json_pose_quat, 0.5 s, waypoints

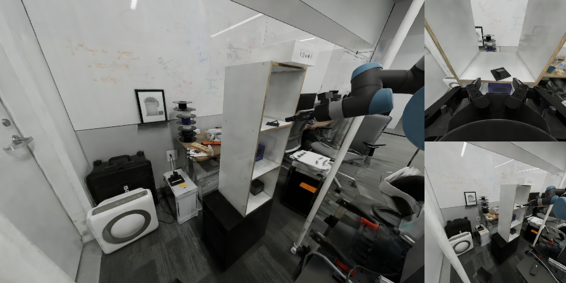R 524 -176 60, 91 8 -40, 8 -100 0, 77. Camera 168 511 216, 78 -48 -40, -52 -85 2
{"arm": {"position": [0.524, -0.176, 0.060], "rotation": [0.023, -0.836, -0.034, -0.547], "gripper": 0.077}}

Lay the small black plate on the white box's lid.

{"arm": {"position": [0.547, -0.189, 0.051], "rotation": [0.070, -0.828, -0.103, -0.547], "gripper": 0.068}}
